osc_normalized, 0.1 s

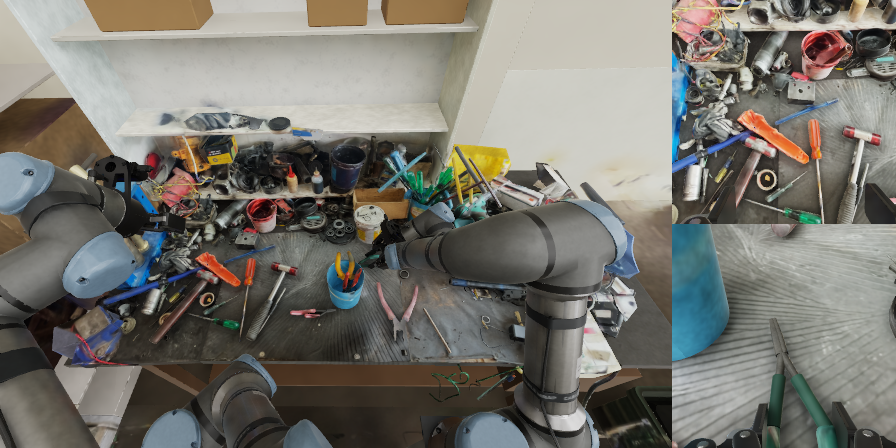R 552 -124 19, -9 69 -71, 99 12 -1, 47. L 370 370 421, 47 1 -88, 2 -100 0, 87. Camera -42 -29 923, 65 2 -76, 1 -100 -2

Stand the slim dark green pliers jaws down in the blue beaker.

[-0.014, -0.013, 0.111, 0.000, 0.000, 0.000, 0.85, 0.000, 0.000, 0.000, 0.000, 0.000, 0.000, -1.00]
